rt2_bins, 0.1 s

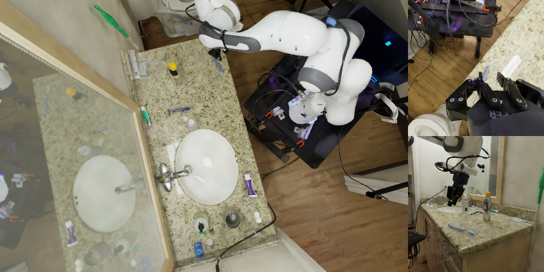R 146 -526 135, -5 35 -93, 99 12 -1, 41. Camera 587 -242 1128, -7 -7 -100, -69 73 0

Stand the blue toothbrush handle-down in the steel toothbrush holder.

0 125 114 115 134 126 110 133
